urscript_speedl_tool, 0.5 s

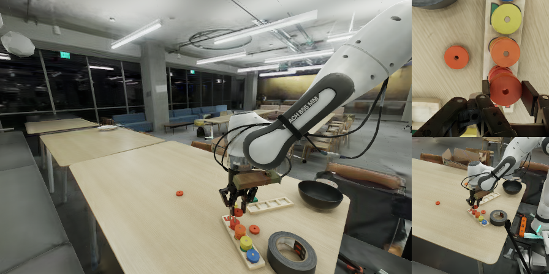R 109 400 502, 0 100 -3, -95 -1 -30, 36. Camera 488, 0 25 97, 100 1 0

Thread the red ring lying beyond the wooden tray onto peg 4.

speedl(in_tool([-0.001, 0.000, 0.012, 0.00, 0.00, 0.00]), a=5)
rq_move(255)
